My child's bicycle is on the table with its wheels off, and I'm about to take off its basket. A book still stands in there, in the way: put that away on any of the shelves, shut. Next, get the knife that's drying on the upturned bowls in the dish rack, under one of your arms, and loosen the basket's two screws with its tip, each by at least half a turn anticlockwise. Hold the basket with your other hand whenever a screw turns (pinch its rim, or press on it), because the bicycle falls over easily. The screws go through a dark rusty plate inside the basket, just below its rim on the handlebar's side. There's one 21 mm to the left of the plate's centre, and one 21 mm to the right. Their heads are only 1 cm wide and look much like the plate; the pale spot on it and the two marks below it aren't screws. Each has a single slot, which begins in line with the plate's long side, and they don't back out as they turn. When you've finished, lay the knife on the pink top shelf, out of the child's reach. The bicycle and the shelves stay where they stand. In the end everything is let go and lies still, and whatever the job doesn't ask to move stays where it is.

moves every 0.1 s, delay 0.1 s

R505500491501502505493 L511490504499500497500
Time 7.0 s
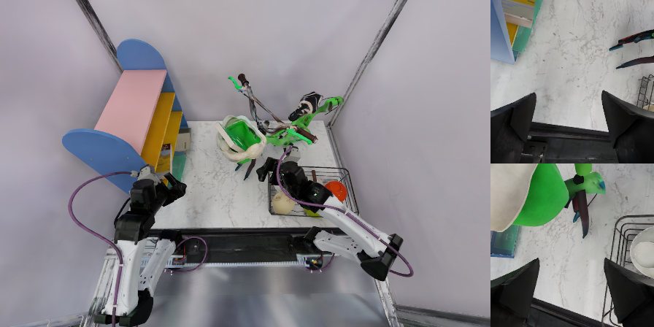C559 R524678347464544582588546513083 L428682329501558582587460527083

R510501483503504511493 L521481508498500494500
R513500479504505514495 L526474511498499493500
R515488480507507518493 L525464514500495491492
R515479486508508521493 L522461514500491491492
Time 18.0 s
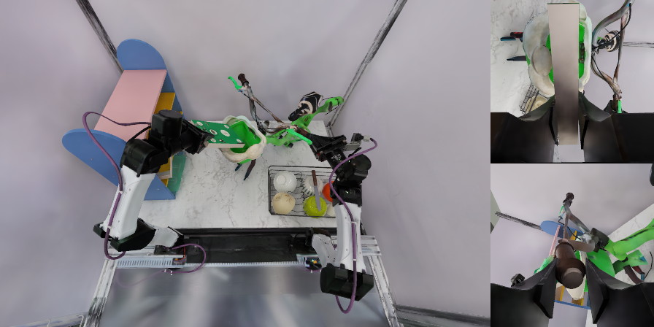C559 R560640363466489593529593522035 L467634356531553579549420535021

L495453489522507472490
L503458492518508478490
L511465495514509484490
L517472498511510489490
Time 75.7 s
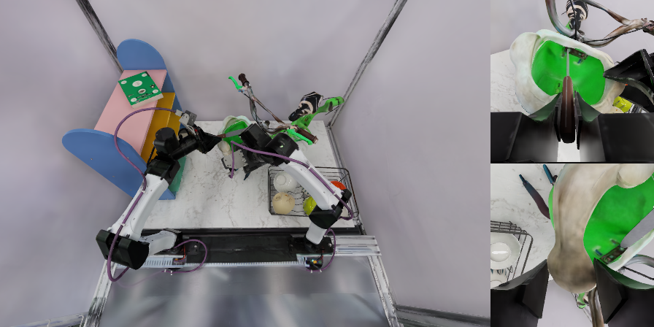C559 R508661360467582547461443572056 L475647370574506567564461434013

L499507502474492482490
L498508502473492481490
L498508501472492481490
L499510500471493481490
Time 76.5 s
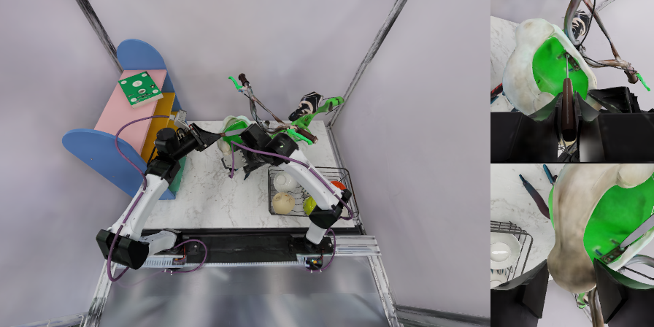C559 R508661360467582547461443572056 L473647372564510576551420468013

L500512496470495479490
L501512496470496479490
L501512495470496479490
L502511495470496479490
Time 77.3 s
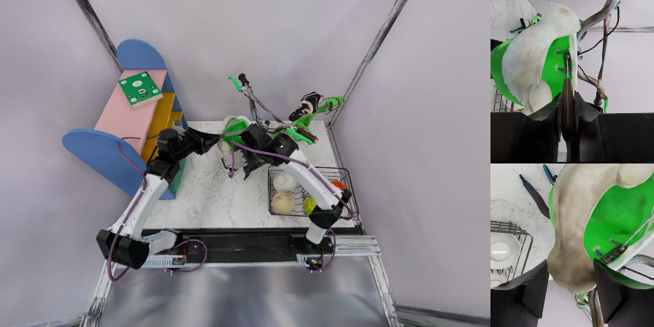C559 R508661360467582547461443572056 L472651372558523578518403515013

L504508493472497478490
L504507493472497478490
L504506493473497478490
L505505493473497478490
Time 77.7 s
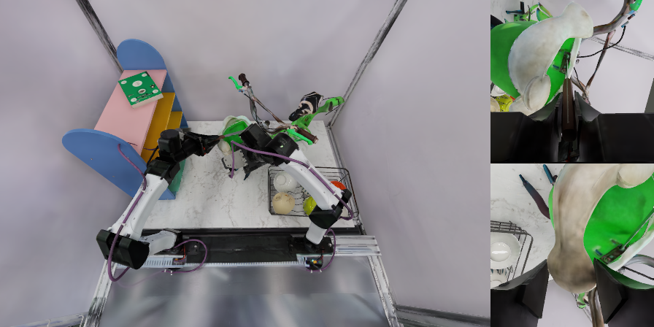C559 R508661360467582547461443572056 L472653371557529576498407537013

L505504492473497478490
L505503493475498479490
L505502493478498481490
L505500493484500486490
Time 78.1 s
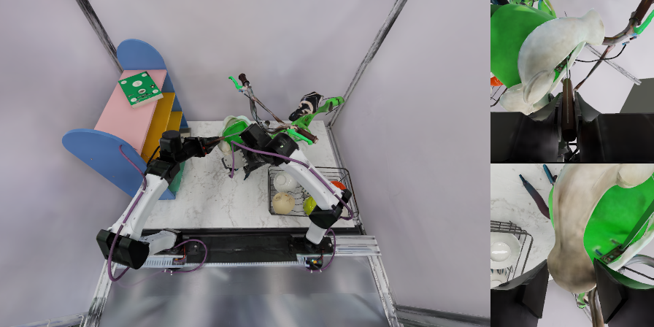C559 R508661360467582547461443572056 L472655371558536573479420556013

L505499494490502490490
L505498495495503494490
L505497495497503496490
L504497495498504497490
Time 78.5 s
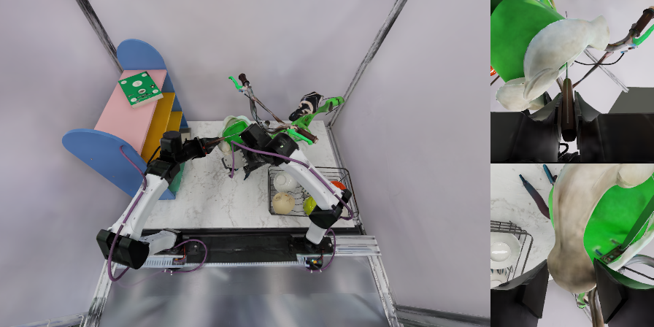C559 R508661360467582547461443572056 L472656370559538571472427562013

L504497495498504497490
L504497495499504497490
L504497495499504497490
L504497495499504498490
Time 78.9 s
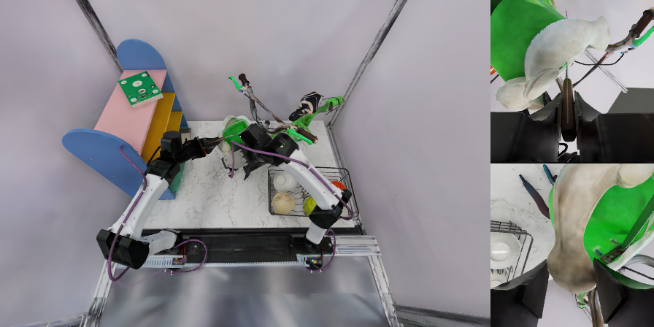C559 R508661360467582547461443572056 L472656370559538571471428563013

L504497496499503498490
L504497496500503498490
L503497496500503498490
L503497496500503498490
L503497496500503498490
L504497496500503498490
L503497496500503498490
L503497496500503498490
L503497496500503498490
L503497496500503498490
L500496495500502499490
L497496494500502500490
L494495493500501501490
L491495491499500502490
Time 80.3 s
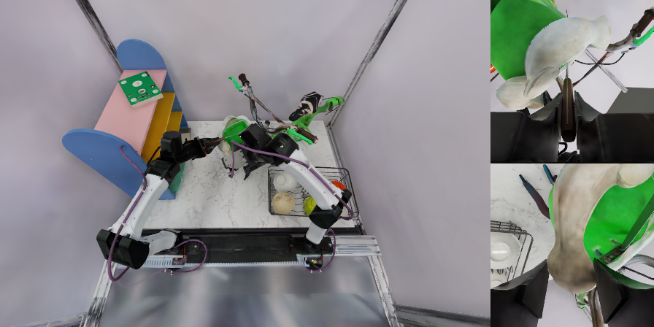C559 R508661360467582547461443572056 L472656370560538570471428563013

L488495490500499503490
L485494489500498504490
L485492489506500509490
L484492490512501514490
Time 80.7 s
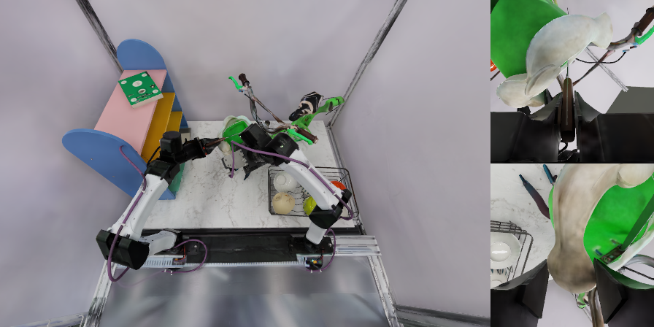C559 R508661360467582547461443572056 L473655369561538570471428564013

L483492493519502518490
L482491495523503520490
L482490496525503521490
L483491497526503522490
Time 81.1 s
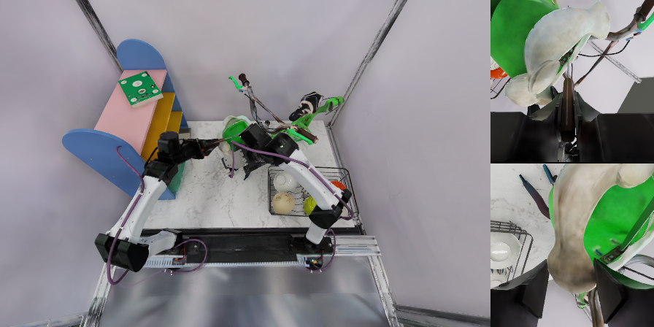C559 R508661360467582547461443572056 L471654367561535571483418555013

L486495496526503523490
L487497496527502523490
L488499495527502522490
L489498496527502522490
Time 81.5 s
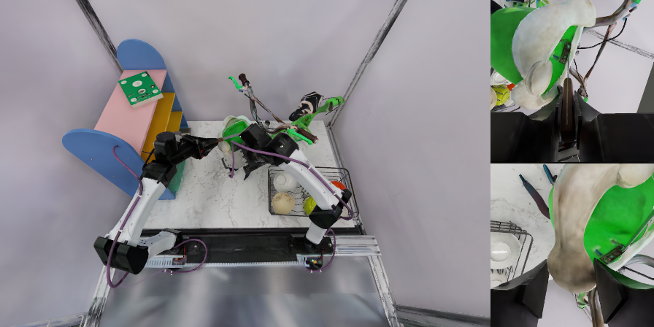C559 R508661360467582547461443572056 L471652367561528574500406535013

L490496496528502522490
L491495497528501522490
L491495496528501522490
L492495495528501522490
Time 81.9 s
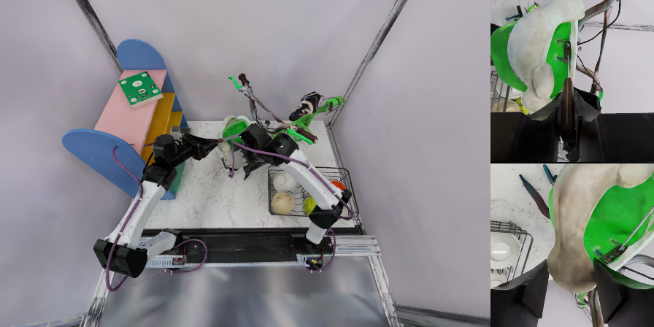C559 R508661360467582547461443572056 L471651366561520576516402513013

L492495496528501521490
L492496497528501521490
L492496496528501521490
L493496496528501521490
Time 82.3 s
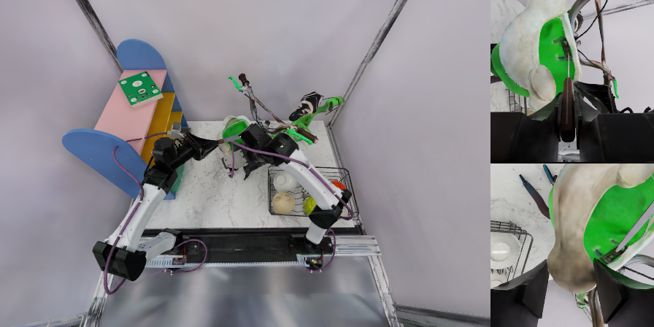C559 R508661360467582547461443572056 L472650365563512576531406489013

L493495495528502521490
L494495495528502521490
L493495495528502521490
L494496494528501521490
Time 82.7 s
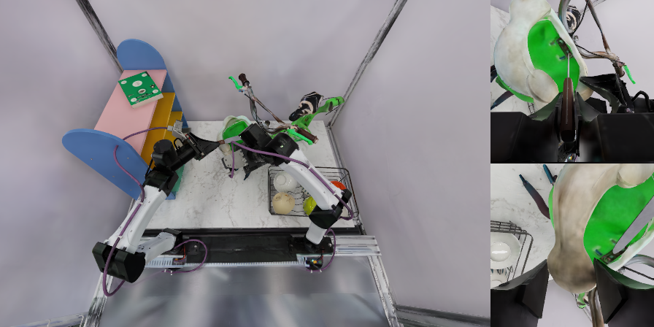C559 R508661360467582547461443572056 L473649363567505574544417466013

L494497494528501521490
L494496494529501521490
L493497495528501521490
L493498496528501521490
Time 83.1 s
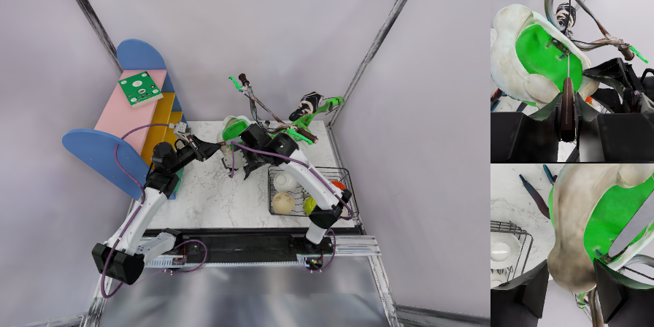C559 R508661360467582547461443572056 L475648361572498570552435445013

L494498496528501521490
L494499495528501520490
L494499495528501520490
L494499495528500520490
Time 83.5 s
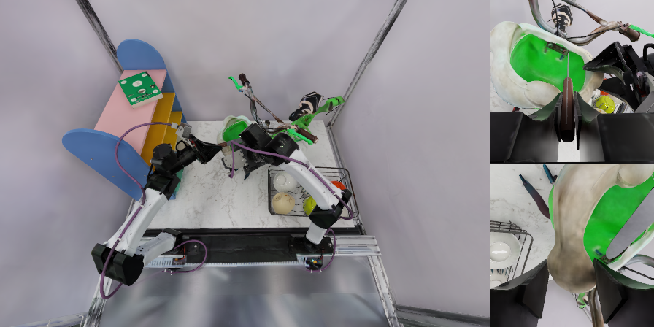C559 R508661360467582547461443572056 L476648359577494564557459429013

L494499496528500520490
L494499496527500520490
L492501498520499515490
L491502500513497511490
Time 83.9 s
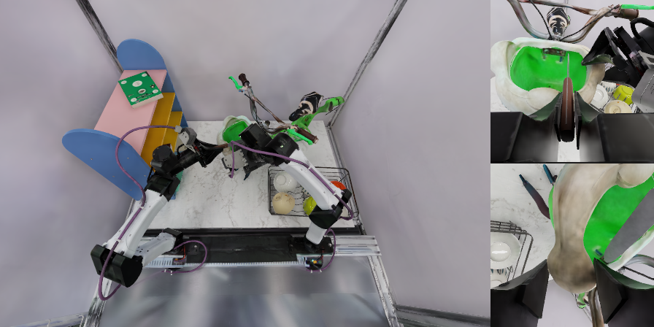C559 R508661360467582547461443572056 L477647357581492558556486418013

L490502502508496507490
L490502503505495505490
L490502503503494504490
L489502503503494503490
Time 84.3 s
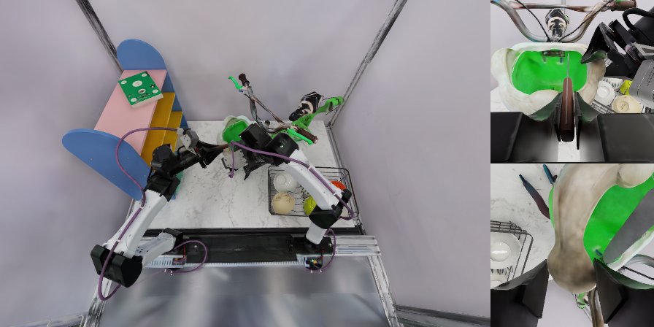C559 R508661360467582547461443572056 L478646356583491555555495417013

L490503503501494503490
L492505504499495502490
L495506505498496502490
L496506505497497501490
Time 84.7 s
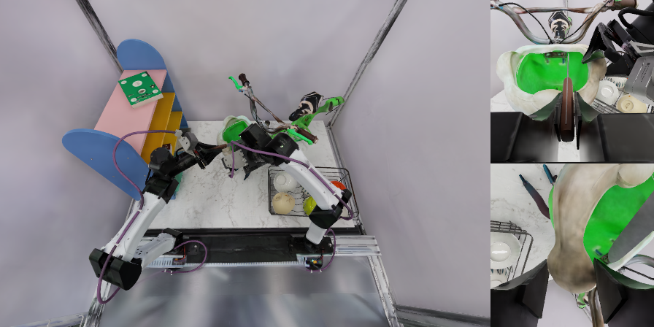C559 R508661360467582547461443572056 L477646355582491556557499418013

L497504504
L499502503
L500500501
hold
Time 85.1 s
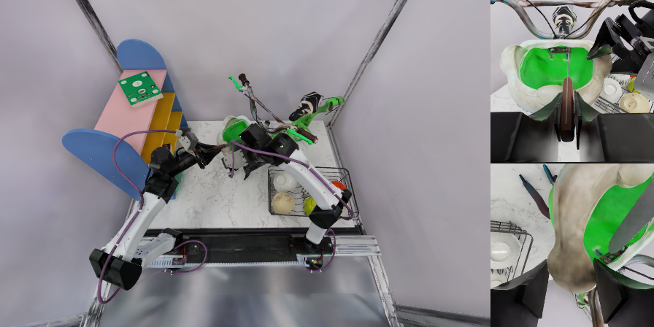C559 R508661360467582547461443572056 L475647357581493559559498419013

hold
L503499499507502504490
L504500499513504509490
L505500498519505513490
L506501497522507515490
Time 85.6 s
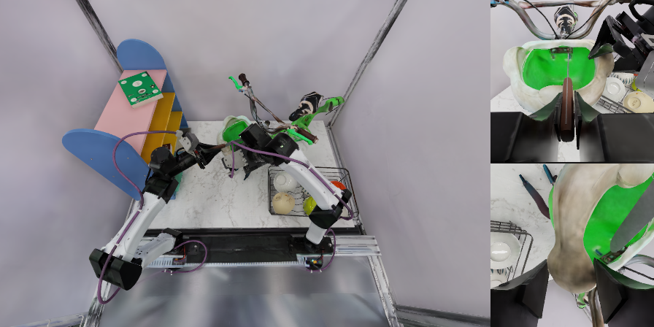C559 R508661360467582547461443572056 L475647357581493559559505419013

L508501496524508517490
L508501495525508517490
L509502495526508518490
L508502495525508518490
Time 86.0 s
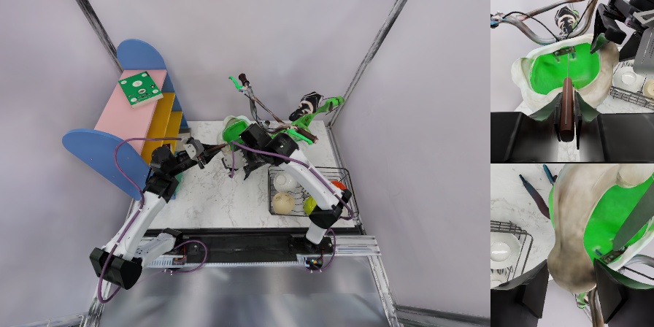C559 R508661360467582547461443572056 L476648357584494554553530421013

L509503494525509518490
L510503494525509518490
L510502494525509518490
L510501493525509518490
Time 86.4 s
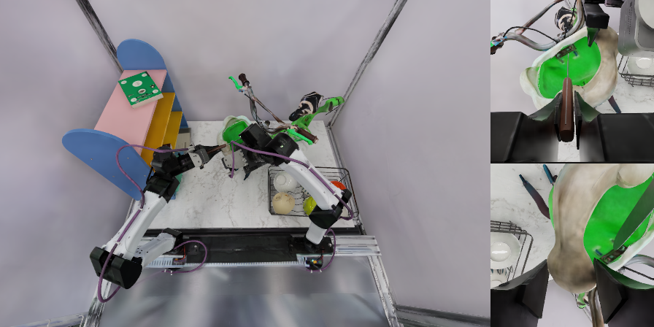C559 R508661360467582547461443572056 L477649357587497548542554427013

L509501493525509518490
L509499494526510518490
L509496494526510518490
L509495493527510518490
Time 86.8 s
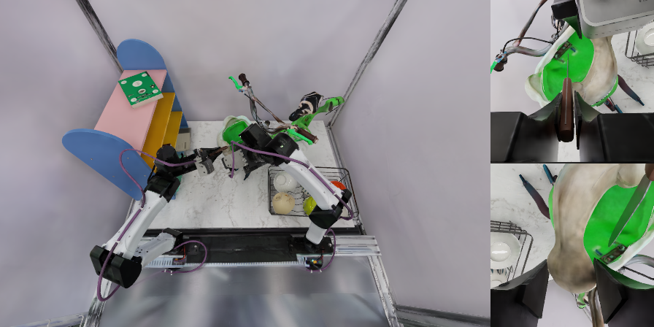C559 R508661360467582547461443572056 L478652356590503543527574439013

L509495492527510517490
L508496492527510517490
L508497493526510517490
L508496493526510517490
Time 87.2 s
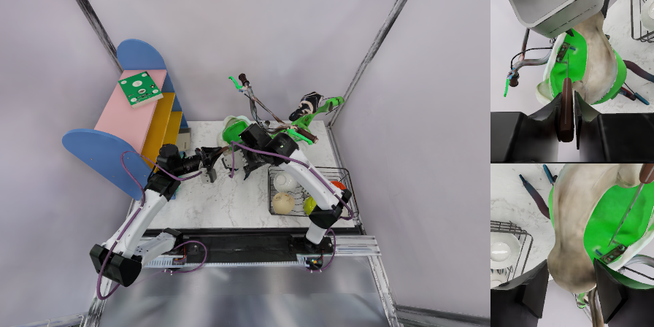C559 R508661360467582547461443572056 L479653356591510540510589456013

L509496493526511517490
L509497493526511517490
L508495493519509513490
L508495493513508508490
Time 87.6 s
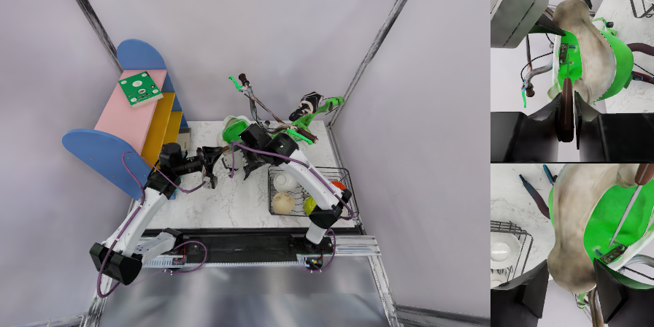C559 R508661360467582547461443572056 L479654356591517537492597477013

L507493493507506504490
L506492494505505501490
L506491494503505500490
L506491494502505499490
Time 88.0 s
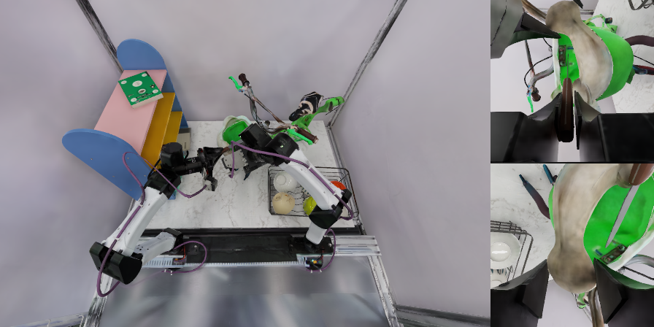C559 R508661360467582547461443572056 L480655355591519536486598484013

L506491494502504499490
L505495495501503499490
L503498496
hold
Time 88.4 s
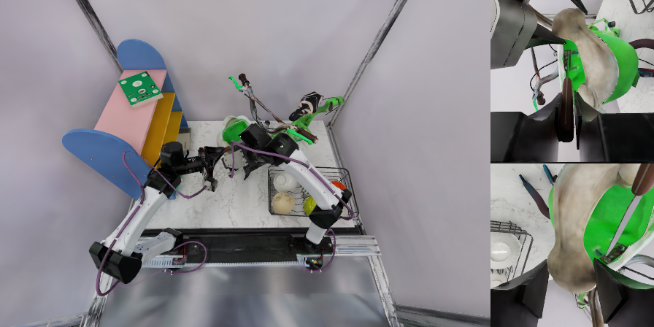C559 R508661360467582547461443572056 L481653354592518534486598486013

hold
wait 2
L499499503
L500498506
L500498506
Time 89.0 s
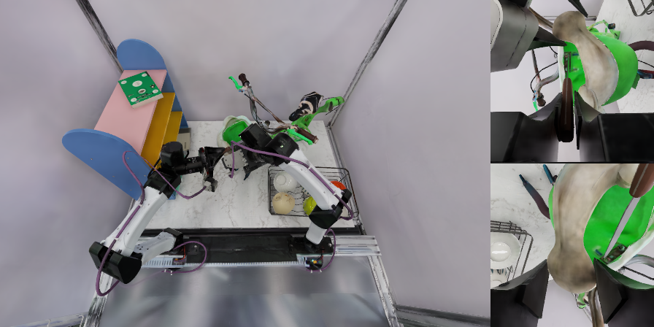C559 R508661360467582547461443572056 L481653354593518533486598486013

L501500505
L500501503
L500501502
L500501502
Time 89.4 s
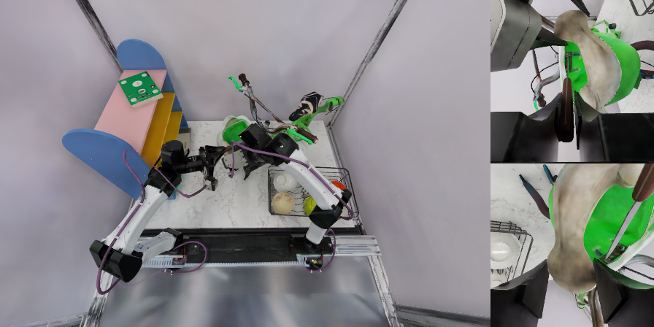C559 R508661360467582547461443572056 L482652355593518533486598486013

L500500502
L500501502
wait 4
L499499503
L499499505500499500490
L499499504
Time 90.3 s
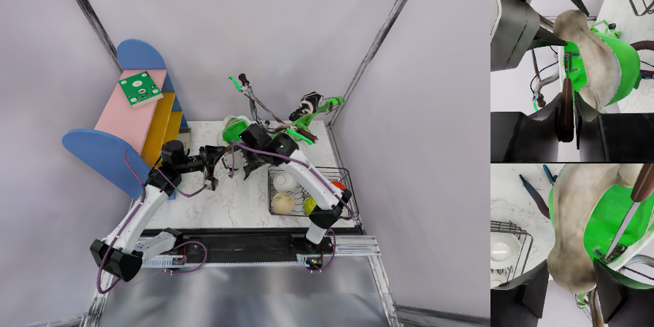C559 R508661360467582547461443572056 L482653355593518532486598486013

L499498503
L499496502
L498496501
L498496501
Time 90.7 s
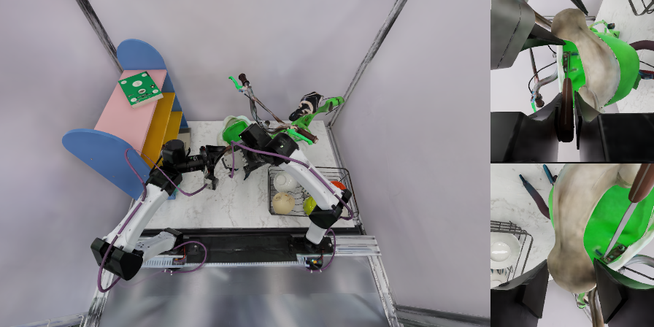C559 R508661360467582547461443572056 L482653356593519532485598485013

L498497501
L499497501
L499498501
hold
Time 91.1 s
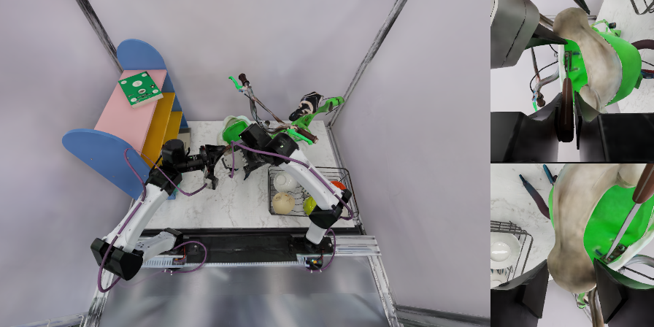C559 R508661360467582547461443572056 L482652356593518533486598486013

hold
L500499501
L500499502
L501500502
hold
hold
hold
hold
hold
hold
hold
hold
hold
hold
L500500502
hold
L500501502
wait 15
L500501501
hold
hold
hold
hold
hold
L500501500500500501490
hold
hold
hold
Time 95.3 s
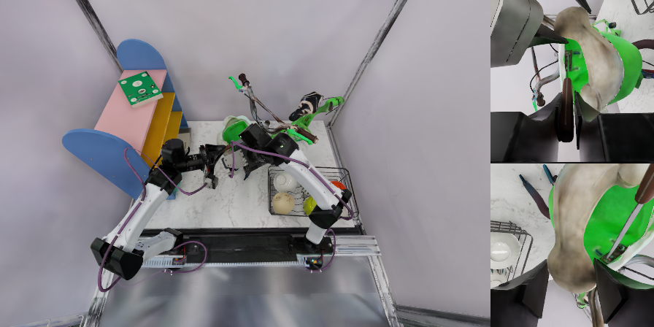C559 R508661360467582547461443572056 L482652356593518533486598485013

hold
L498501501
L497501502
L497501502
L498501502
L498500498
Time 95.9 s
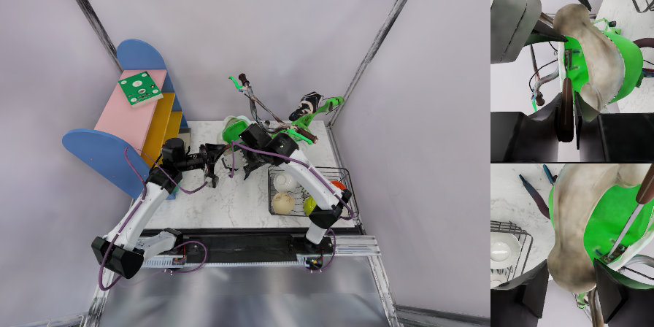C559 R508661360467582547461443572056 L482653357592519533486598485013

L498498495
L498498495
L498498495
L498498495
L498498495
L498498495
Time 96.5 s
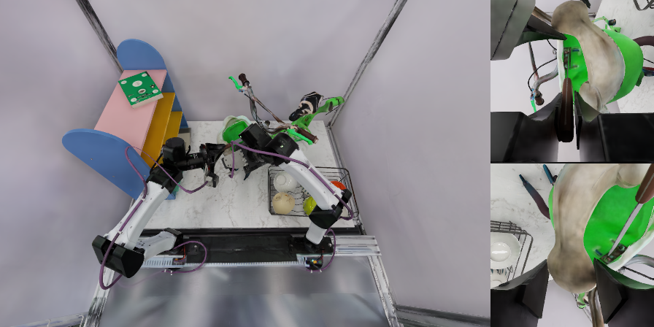C559 R508661360467582547461443572056 L482653358592519534485598485013

L499499495
L499500495
L500501496
L501501497
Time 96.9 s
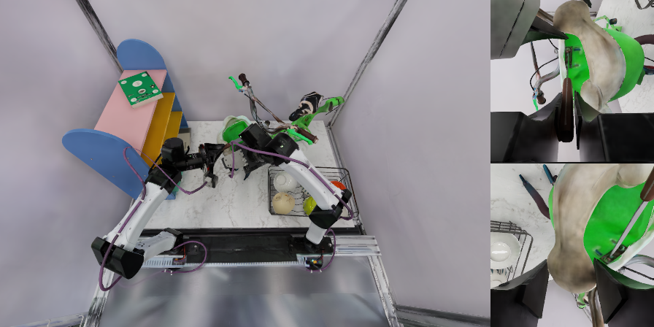C559 R508661360467582547461443572056 L481652357592519534485598486013

L501502499
hold
hold
hold
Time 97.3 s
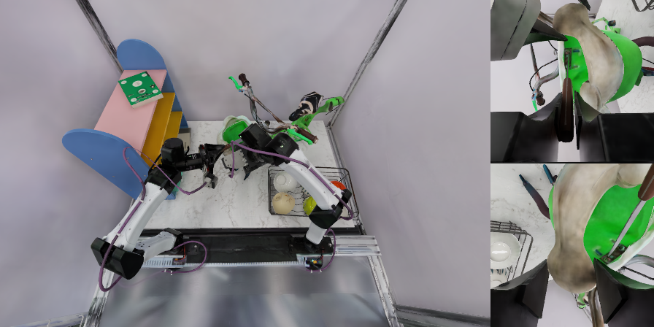C559 R508661360467582547461443572056 L481652357592519533485598485013

hold
L502500499
L503500498
L503500498
L502500499
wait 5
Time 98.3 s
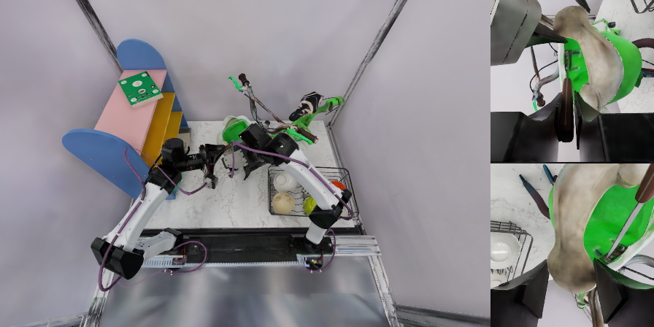C559 R508661360467582547461443572056 L482652356593519533485598485013

hold
hold
hold
hold
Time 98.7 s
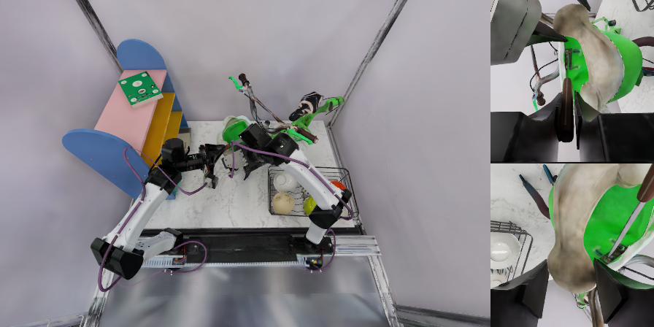C559 R508661360467582547461443572056 L481652357592519534485598486013

L502501499499501499490
L504500497
L503500498
L502500498
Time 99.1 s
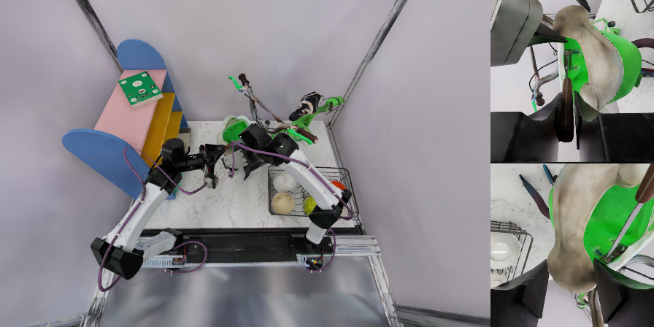C559 R508661360467582547461443572056 L482652356592519533485598485013

hold
hold
hold
hold
L501501501501501500490
L502501500
L502501500
L502501500
L502501500
L502501500
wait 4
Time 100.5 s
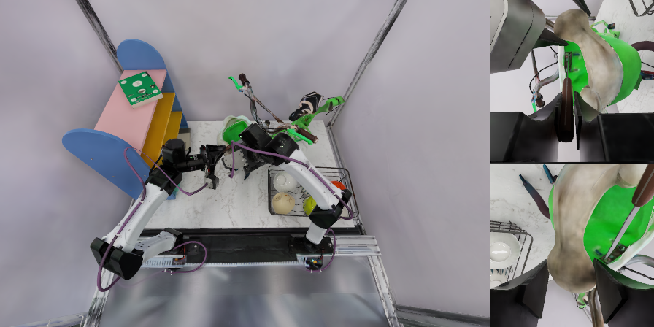C559 R508661360467582547461443572056 L483652356593519532485598484013

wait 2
L501500502
L501500503
L501500503
L501500503
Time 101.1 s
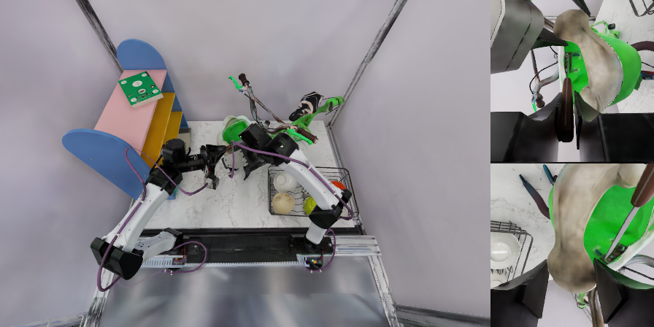C559 R508661360467582547461443572056 L483652356593519532485598485013

L501500502
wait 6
L501498502493499496490
L501496502486497492490
L501494502479495488490
L502493503475494485490
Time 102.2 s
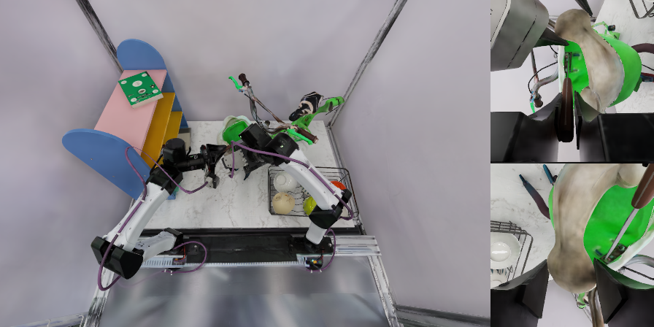C559 R508661360467582547461443572056 L483652356593518532488597480013

L502492503473493484490
L502492504472493483490
L502492504471492483490
L502492504471492483490
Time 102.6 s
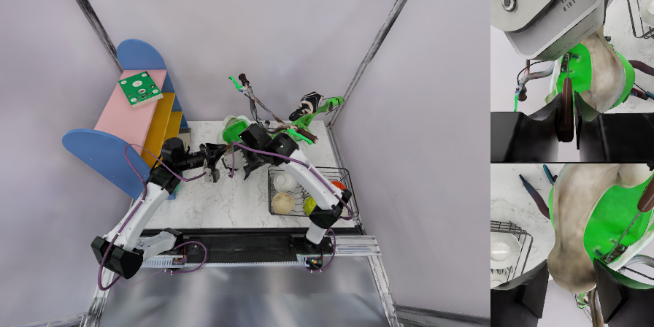C559 R508661360467582547461443572056 L483650357593512534503591459013

L502492504471492482490
L502492504471491482490
L502493505471491482490
L502493505471491482490
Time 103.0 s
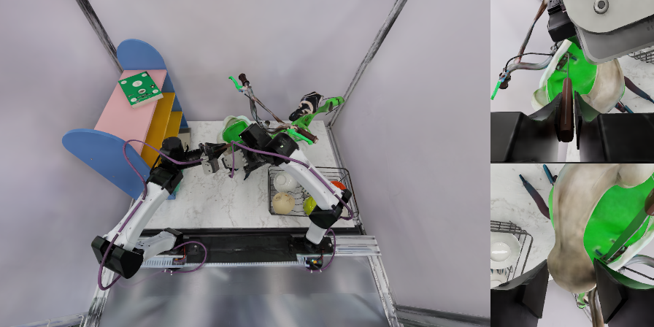C559 R508661360467582547461443572056 L483648358592507538519577439013

L501494505472490482490
L501494505472490482490
L501495505472490482490
L500495505471490482490
